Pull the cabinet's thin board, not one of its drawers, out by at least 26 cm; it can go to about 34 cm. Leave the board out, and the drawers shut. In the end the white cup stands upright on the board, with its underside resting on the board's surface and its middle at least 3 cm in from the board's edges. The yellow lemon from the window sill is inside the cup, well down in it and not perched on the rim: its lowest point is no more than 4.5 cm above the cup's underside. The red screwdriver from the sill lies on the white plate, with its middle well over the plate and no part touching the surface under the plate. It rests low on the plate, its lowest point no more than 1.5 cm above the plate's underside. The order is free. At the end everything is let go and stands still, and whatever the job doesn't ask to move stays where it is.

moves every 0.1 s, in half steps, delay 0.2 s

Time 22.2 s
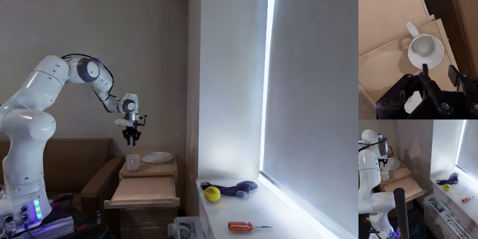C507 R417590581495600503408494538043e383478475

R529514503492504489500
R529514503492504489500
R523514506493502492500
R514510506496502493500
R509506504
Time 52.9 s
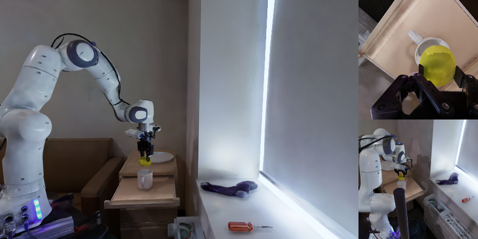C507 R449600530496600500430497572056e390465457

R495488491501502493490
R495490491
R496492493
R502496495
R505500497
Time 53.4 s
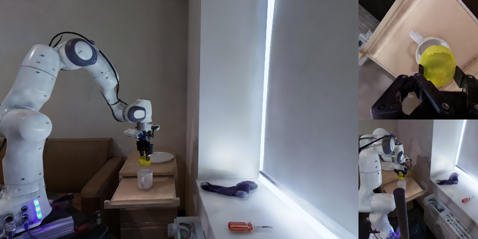C507 R449599529499600500431500572056e389464456

R506502499
R504504503
R502504504
R502504504
R502504504
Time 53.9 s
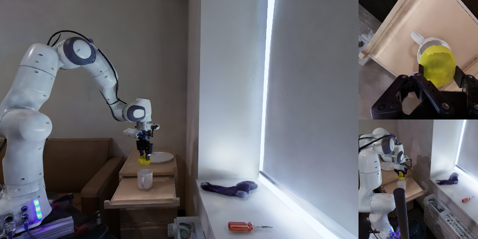C507 R449598529500600500431500572056e388464456

R502504504
R504504503
R504504503
R505534504
R504560507
R505580509
R503584510
R502576512
R500558516
R502542520
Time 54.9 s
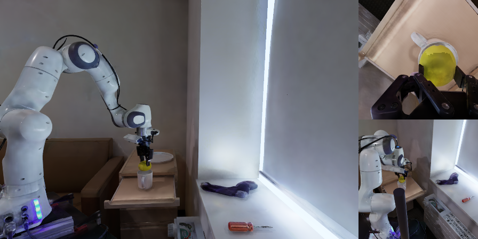C507 R450608528501600499431501572056e390467460

R502532520
R501526518
R499526514
R498526513
R498522513503502505490
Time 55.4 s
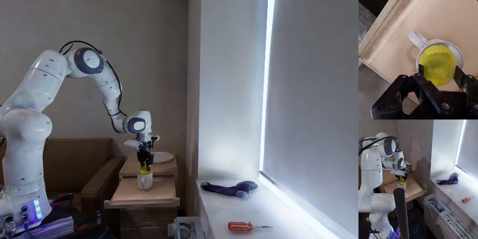C507 R450615529502600499430502572056e393472464

R497524511503502505490
R498526508503502505490
R498522508503502505490
R498520508503502505490
R497518506503502505490
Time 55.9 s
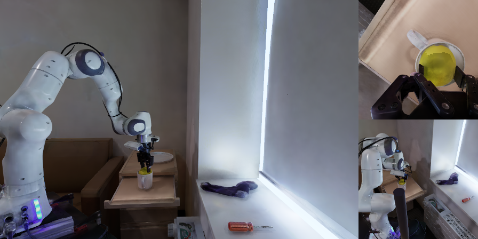C507 R450617530502600499430503571056e393473465

R498516505503502505490
R498514505503502505490
R498512505503502505490
R498510505503502505490
R498508505
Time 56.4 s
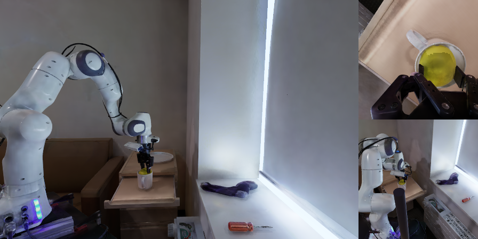C507 R450618530502600499430502572056e393473466

R499506503
hold
hold
hold
R501496502
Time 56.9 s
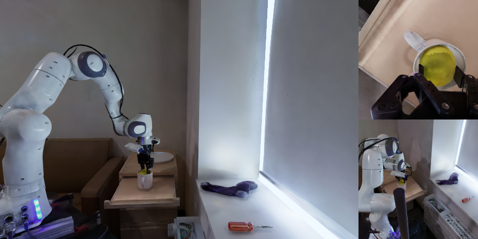C507 R450620530500600500431500572056e395474466

R501496502
R501496502
R501496502
R501496502
hold
hold
R500496500500500500514
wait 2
R499498498498500501496
R500500500500500500487
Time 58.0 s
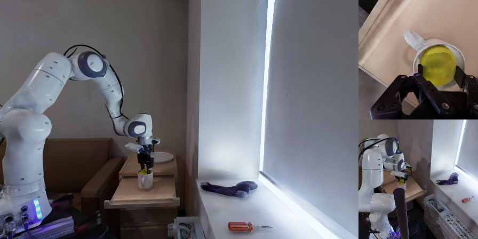C507 R450619531500600501431500572064e395475466

R500500500500500500487
hold
hold
hold
hold
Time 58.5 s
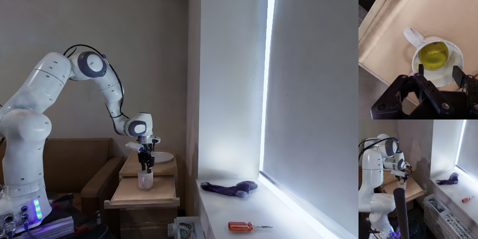C507 R451618532501600501431500572057e394474466

hold
R501454497502506495500
R503408496503512489500
R519376472505520484500
R529360444506526481500
R535392413504524482500
R539432395500520484500
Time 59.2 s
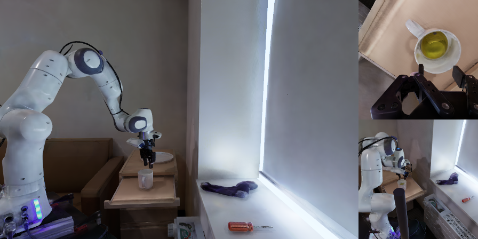C507 R455609533505600504434500576057e392471463

R541466391501518486500
R529488419501512488500
R529496428501512488500
R534496427502512487500
R544492422504512486500
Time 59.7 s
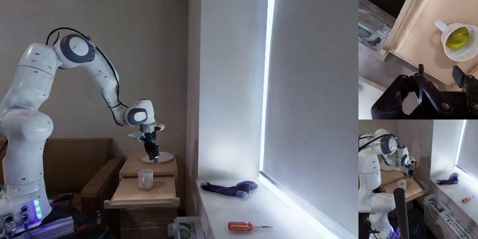C507 R464599519513599505444503583057e389463454

R532490433503510489500
R534488429503510489500
R535486426503510489500
R541486421504510486500
R528486435503508489500
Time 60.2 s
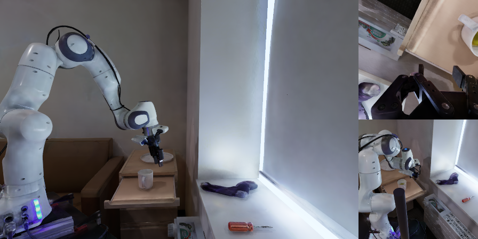C507 R473600507519598505450505587057e390462451

R529486432503508489500
R531486431503508489500
R539486425503508489500
R529488436502506492500
R531488436503506489500
